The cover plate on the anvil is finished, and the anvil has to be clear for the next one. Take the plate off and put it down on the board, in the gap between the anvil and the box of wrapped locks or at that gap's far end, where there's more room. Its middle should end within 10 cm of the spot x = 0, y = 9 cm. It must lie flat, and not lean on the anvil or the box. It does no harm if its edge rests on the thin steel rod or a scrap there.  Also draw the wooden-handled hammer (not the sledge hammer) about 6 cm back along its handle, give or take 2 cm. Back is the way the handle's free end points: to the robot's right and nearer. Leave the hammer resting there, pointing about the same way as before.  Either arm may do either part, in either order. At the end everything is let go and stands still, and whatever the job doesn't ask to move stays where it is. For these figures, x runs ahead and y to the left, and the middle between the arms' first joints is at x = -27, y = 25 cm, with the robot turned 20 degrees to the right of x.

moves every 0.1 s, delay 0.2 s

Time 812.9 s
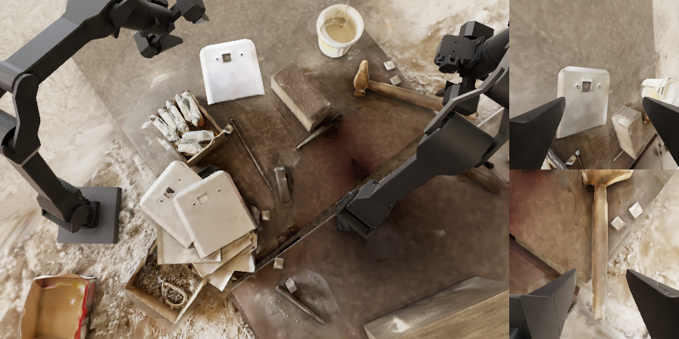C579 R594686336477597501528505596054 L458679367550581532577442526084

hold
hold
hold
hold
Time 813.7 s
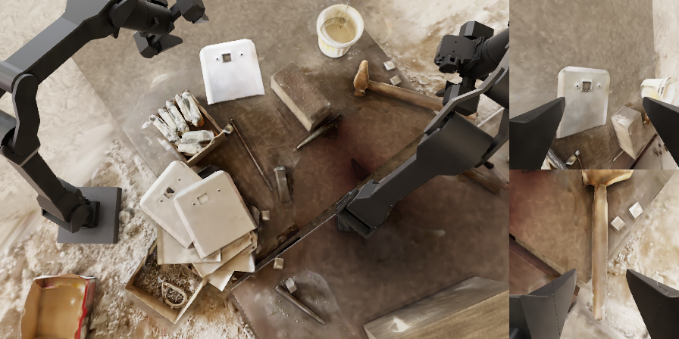C579 R594686336477597501528505596054 L458679367550581532577442526084

hold
hold
hold
hold
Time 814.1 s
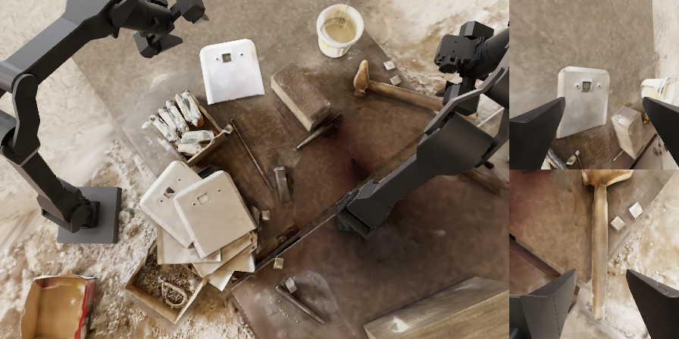C579 R594686336477597501528505596054 L458679367550581532577442526084

done
